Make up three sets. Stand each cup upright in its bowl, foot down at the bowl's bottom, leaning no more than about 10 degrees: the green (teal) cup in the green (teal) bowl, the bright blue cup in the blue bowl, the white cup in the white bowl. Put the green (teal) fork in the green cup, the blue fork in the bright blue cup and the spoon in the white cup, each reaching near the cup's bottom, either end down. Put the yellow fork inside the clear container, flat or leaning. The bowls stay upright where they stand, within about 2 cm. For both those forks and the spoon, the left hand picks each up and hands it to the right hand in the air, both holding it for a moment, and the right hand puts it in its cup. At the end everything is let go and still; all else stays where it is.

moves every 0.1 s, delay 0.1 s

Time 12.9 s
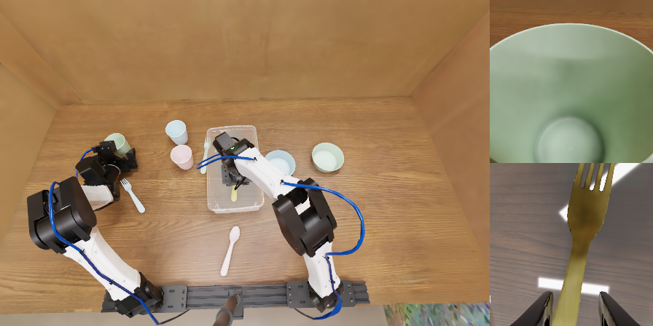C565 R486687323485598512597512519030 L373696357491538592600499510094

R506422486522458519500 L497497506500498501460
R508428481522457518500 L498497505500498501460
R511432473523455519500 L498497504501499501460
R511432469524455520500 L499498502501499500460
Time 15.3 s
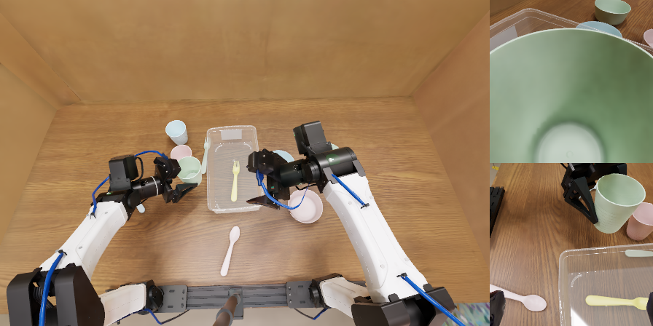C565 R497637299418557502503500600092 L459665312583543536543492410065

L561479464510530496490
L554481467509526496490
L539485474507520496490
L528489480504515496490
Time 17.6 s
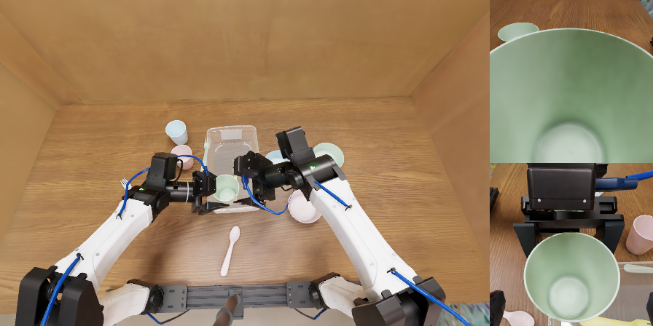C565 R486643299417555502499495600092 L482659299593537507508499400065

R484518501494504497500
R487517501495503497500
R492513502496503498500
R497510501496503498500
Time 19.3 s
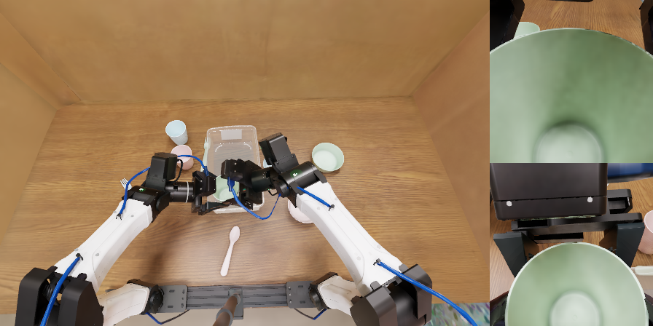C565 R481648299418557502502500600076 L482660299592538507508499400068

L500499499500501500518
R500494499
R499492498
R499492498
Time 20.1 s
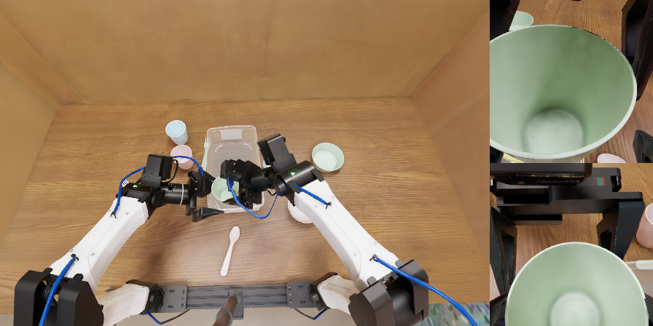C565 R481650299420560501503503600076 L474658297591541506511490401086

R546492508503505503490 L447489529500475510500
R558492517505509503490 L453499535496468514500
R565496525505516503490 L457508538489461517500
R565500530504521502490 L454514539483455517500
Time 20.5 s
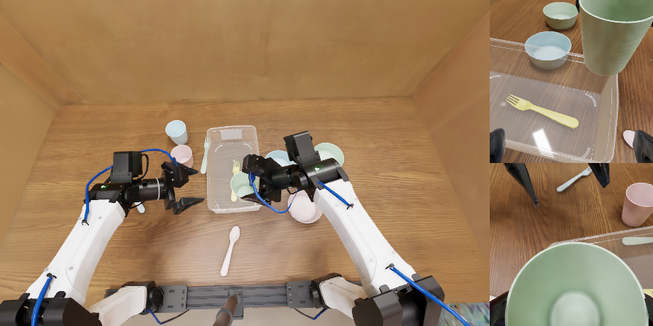C565 R500647305420559512517502599076 L460654307581549531538496407086

R566503533502525501490 L451519539480451516500
R566503536501528501490 L447519541480449516500
R567503537500530501490 L445515542482448517507
R568505536498531501490 L444514544483448517507
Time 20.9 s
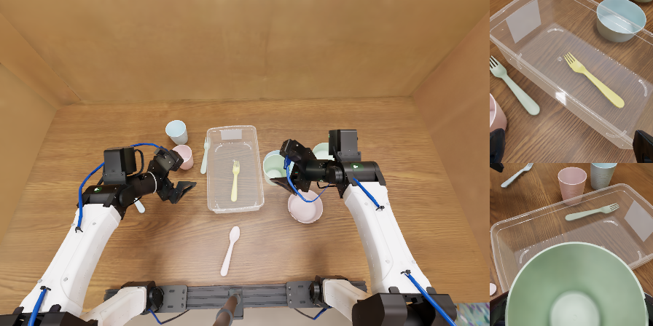C565 R522646318427556539545498589076 L447657318553567552575492434089

R570507537497532501490 L451524542484453516500
R571509538496533501490 L457532540486458514500
R573514539495535502490 L470534531490470510500
R574516540494536502490 L480529525495480507500
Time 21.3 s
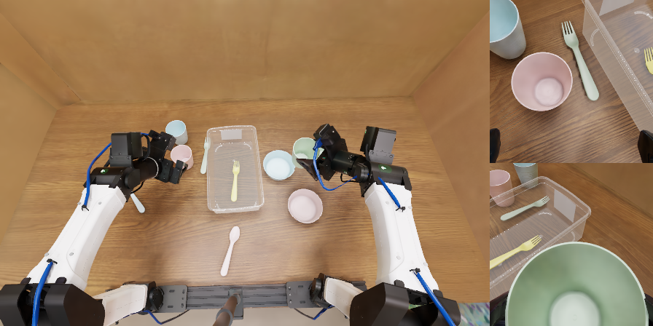C565 R544645330444554562572495569076 L436665329522581555594497467092

R574525539494539503490 L488517516498488504500
R573534539494541503490 L492509510499492503500
R560556529493541504490 L495504507500494502500
R549580517490540505490 L496503507500495502500
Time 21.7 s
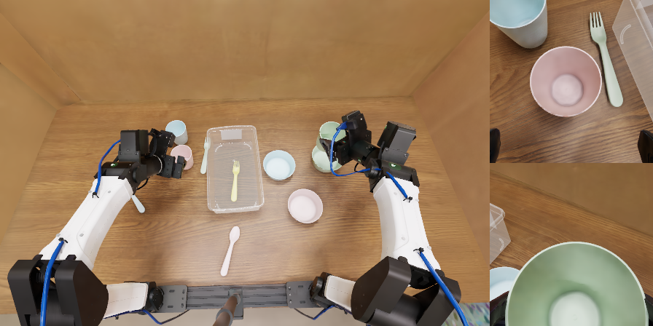C565 R564648345470550581592493539076 L434668332517582555596498474092

R534590506489531506490 L496503506500496502500
R524587500489523505490 L496503506500496502500
R513570497492514503490 L497503504500497501500
R508555495493509501490 L498503502
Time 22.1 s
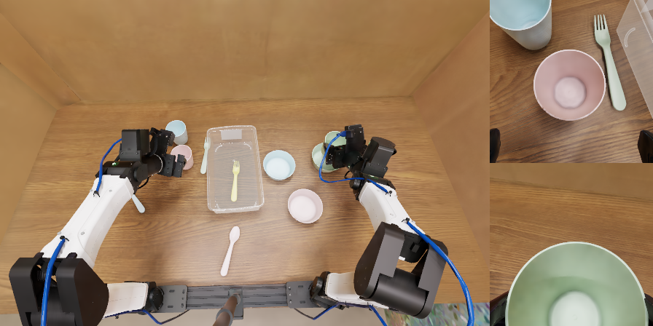C565 R572672347487554583599499516076 L434669333514582555597499476092

R506542495495506500490 L499501501
R505535495496504500490
R504528495496503500490
R504522495496503500490
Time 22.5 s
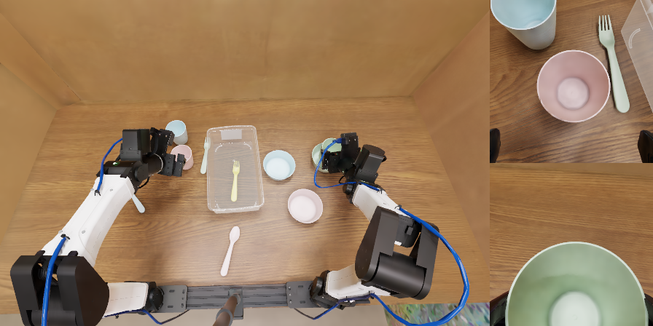C565 R572680347489555583599500513076 L433669333513582556597499477092

R504516495497503500490
R504515495497503499490
R504515495497503499490
R504515495497502499490
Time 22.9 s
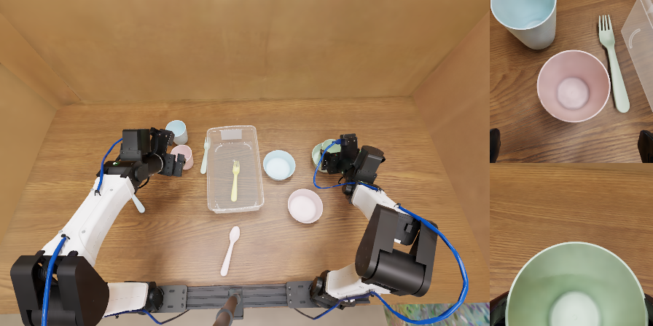C565 R573680347490555583599500512076 L433669333513582556597499477092

R503513496497502500490
R502508497
R502503499
R502502499
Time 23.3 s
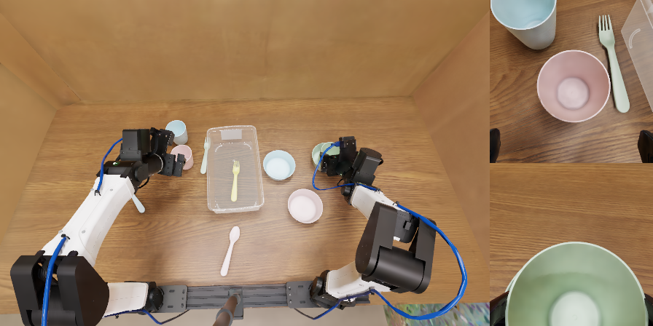C565 R573683346490556582599500512076 L433669333513582556597499477092

R501502499
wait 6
R500501500499500500516 L502511507
R500501500499500500516 L504521514
R500501500500500500514 L506534519
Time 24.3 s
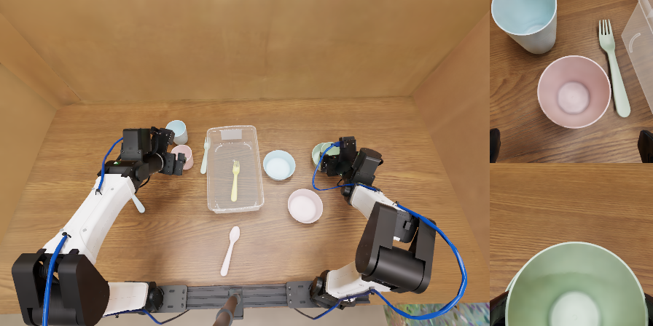C565 R573684346491557582599500511090 L434671337514581558597500477092

L506540519
R500487492 L504535516497499500500
R502475484 L503527512
R502453472502501499500 L502517511
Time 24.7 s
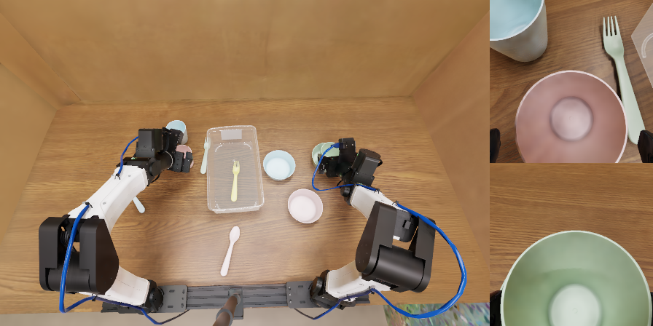C565 R572686342490561578599503510090 L436684342514582555597499476092

R505430468506502498500 L502511511
R508422461508506497500 L500506507
R510425456508510497500 L500503503
R524438453506515498500 L499500501500499500460
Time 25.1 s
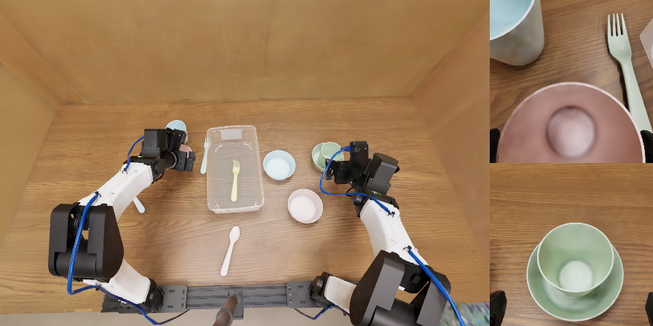C565 R574666329496561579600502503090 L437687345514582555597500476092

R540448453505519498500 L499499501500499500460
R557463459504520498500 L500499501500499500460
R565468466504518497500 L500499501500499500460
R563472476505514496500 L500485501500499500460
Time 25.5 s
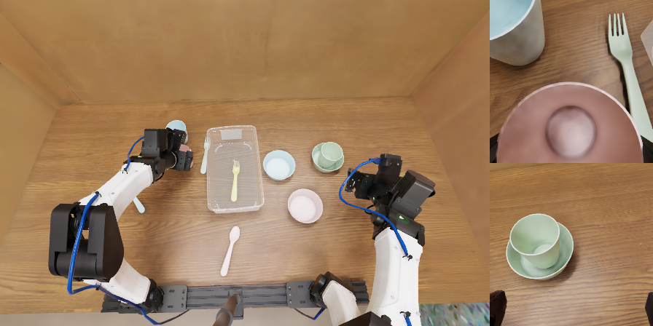C565 R591658312516562577597503477090 L437687345514582555597500476075

R555473484506509495500 L500471500
R539479491504504495500 L501448500501500499490
R528480496504501495500 L503427500503501499490
R515478501505498495500 L514411499507504499490
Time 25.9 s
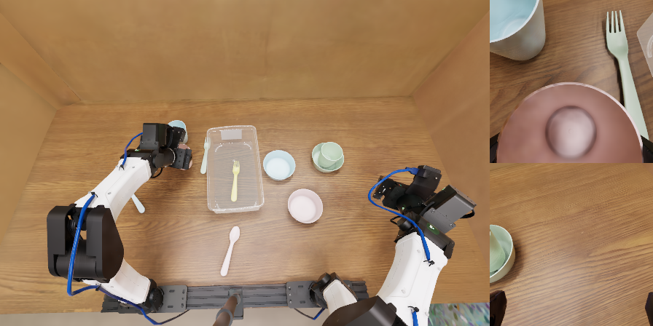C565 R607656305526562574593503465090 L436679343513586549597499477075

R507478504505497495500 L524406496509507499490
R503478506505496495500 L543426485507509499490
R502478506505496495500 L557445477505510499490
R503478506505497495500 L566468470503509499490
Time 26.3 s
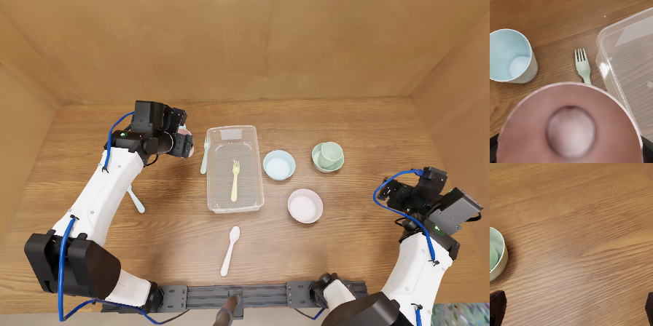C565 R608656305526561574593503464090 L450654341518583552594500467075

R503479506505497495500 L568479467502507499490
R502483504504497496500 L565485466502505499490
R501489502502498498500 L564488466501503499490
R500493501 L563489467502502499490
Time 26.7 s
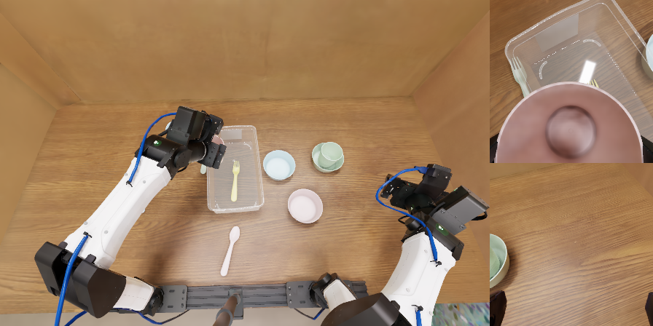C565 R609652306527558577594501467090 L476652330526583549589500454075

R499496500 L562488468502502499490
R499500499 L562491470501502499490
L563497472500502500490
L564502473499502500490
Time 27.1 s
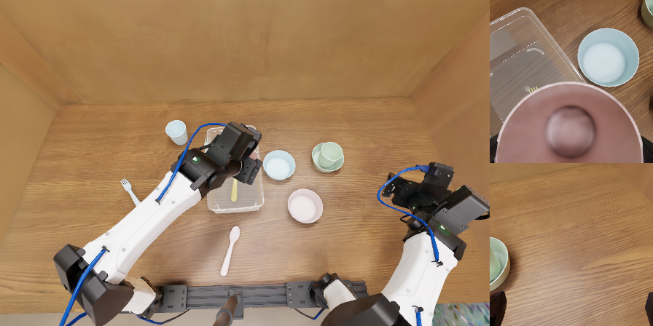C565 R609651307526557578595500468090 L501648318531582548584499446075

L564502473500502500490
L564501473500502500490
L564502473500502500490
L563511474500503500490
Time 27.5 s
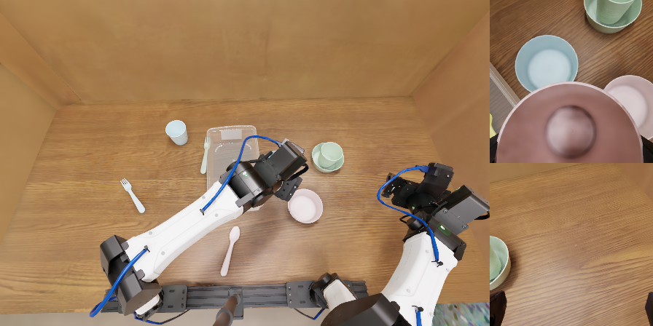C565 R609651307526558577595501467090 L526649307535582545580499440075

L561520475500504501490
L546541481500504502490
L532558487500505502490
L513568495500503503490
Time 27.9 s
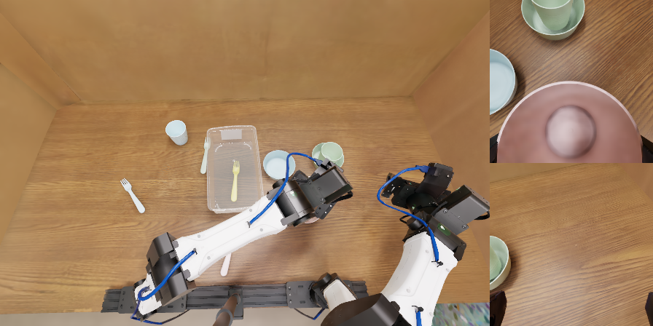C565 R609651307526558577595501467090 L547658300542579543575497433075

L498576498499501506490
L491568498498501507490
L489555497498500507490
L490539498499501505490
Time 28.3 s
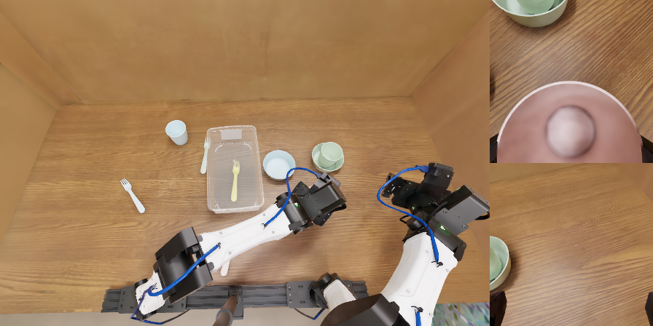C565 R609651307526557578595501467090 L548677299541581542574497433075

L492531498500501504490
L491524498500501505490
L491519498499501505490
L491515498500501505490
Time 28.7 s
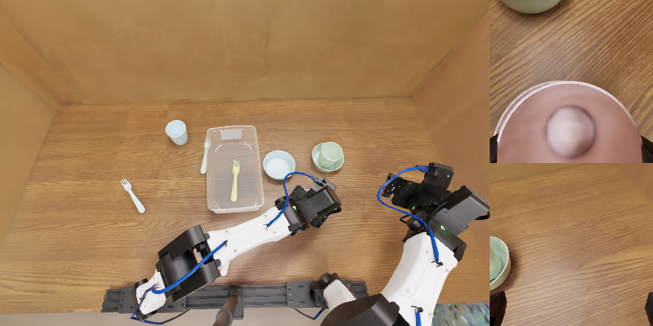C565 R609651307526557578595501467090 L549682299542580543574497433075

L492513498500501504490
L491513499500501504490
L491513498500501505490
L493509499500500504490
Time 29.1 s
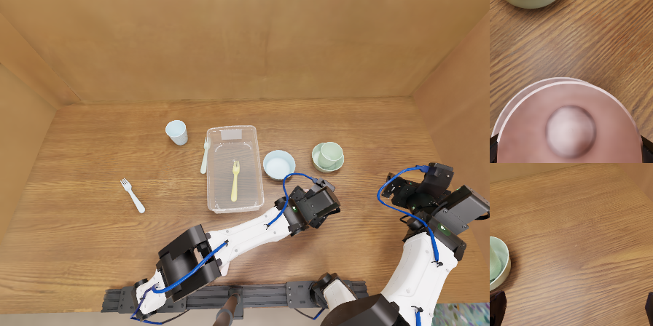C565 R609651307526557578595501467090 L548684299540581542574498433075

L496505500
L496504500
L497504499
L498503499
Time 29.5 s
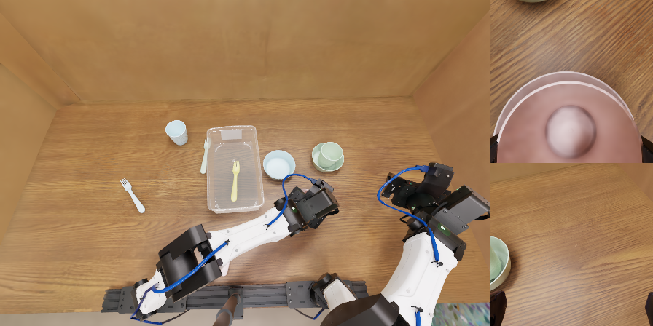C565 R609651307526557578595501467090 L547684299539582543574499433075

hold
hold
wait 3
L500500500500500500518
L500500500500500500518
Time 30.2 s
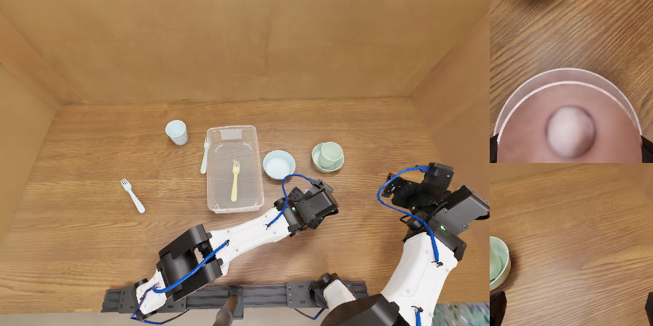C565 R609651307526557578595501467090 L546685299539582543574500433076

L500500500500500500516
hold
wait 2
L497487496
L493475492
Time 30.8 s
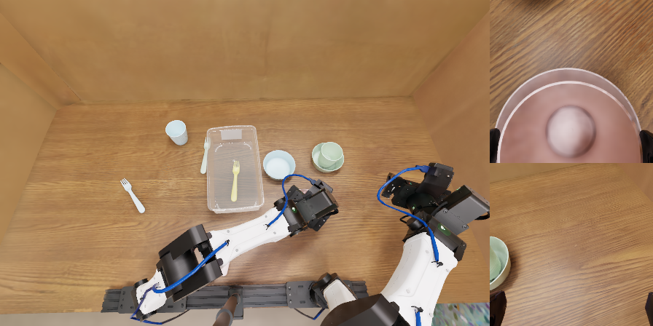C565 R609651307526557577595501467090 L546685298537583542574501433092

L489451489
L488425488503499494500
L481405495507497489500
L475399502511494486500
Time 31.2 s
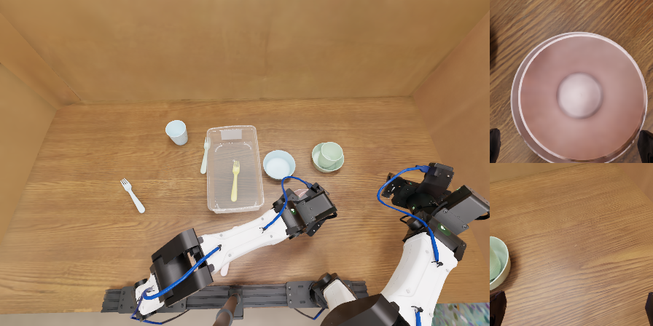C565 R609651307526557577595501467090 L539676294533586540573504432092

L456417509512492487500
L438441513511491490500
L428464517510491492500
L423474523510491492500
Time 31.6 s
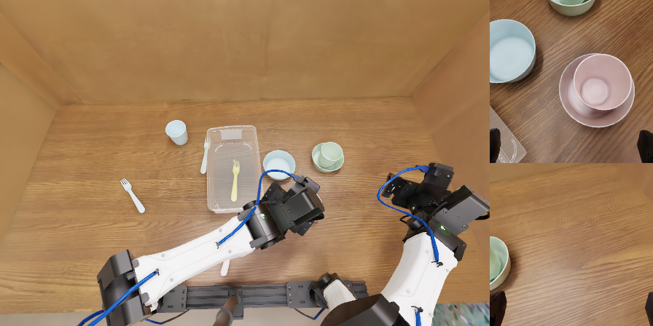C565 R609651307526557577595501467090 L523657295538577551578502438092

L422480522510492493500
L423482520510494494500
L426484518510495494500
L428486516509497494500
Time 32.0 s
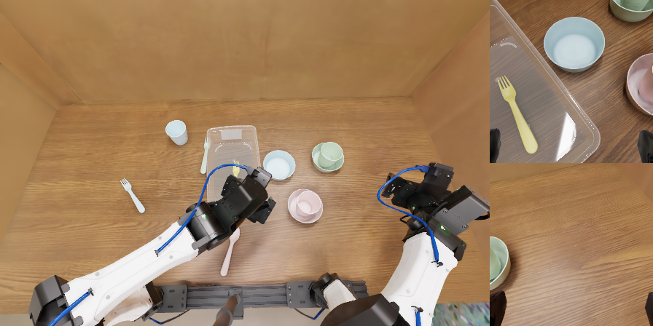C565 R609651306526557577595501467090 L495655303535570563585504448092

L430491517509498494500
L432495519509499494500
L436502521509500494500
L440507523509501495500
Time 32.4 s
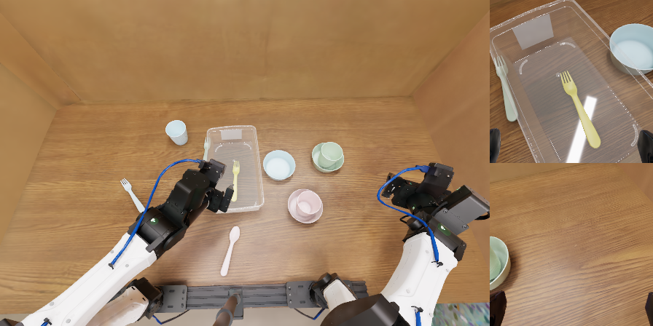C565 R609651307526557577595501467090 L469656311531562572591503459092

L446514526509502495500
L450518529510503495500
L455525532509503495500
L459534532506504496500
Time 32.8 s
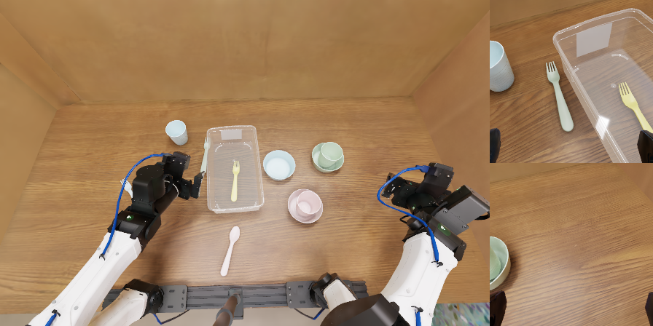C565 R609651306526557577595501467090 L447663324527551581594503467092

L461536533506504496500
L461534534507503495500
L460533535507502495500
L460533535507501494500
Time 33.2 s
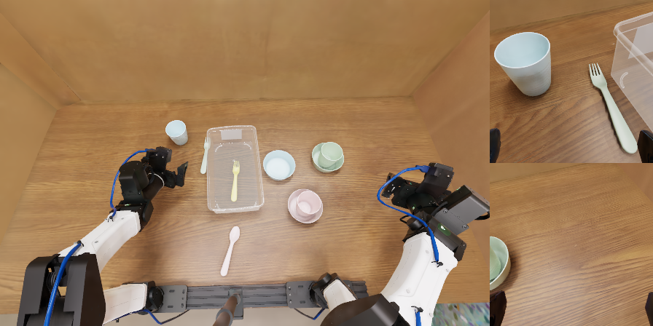C565 R609651306526557577595501467090 L430678337525545586596502471092

L472524539507502495500
L483513545508502496500
L496499541508503498500
L501494533507503498500
